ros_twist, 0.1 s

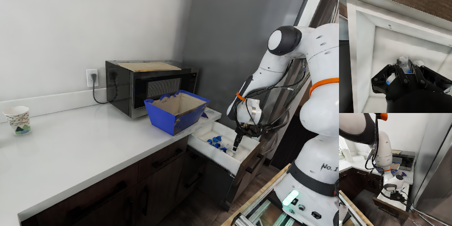R 384 -272 -114, -2 2 -100, -37 93 3, 36. Camera -27 661 496, 70 -57 -43, -58 -80 13

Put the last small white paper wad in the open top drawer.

twist: {linear: {x: -0.001, y: 0.000, z: 0.006}, angular: {x: -0.01, y: 0.01, z: 0.03}}
gripper: {position: 0.051}
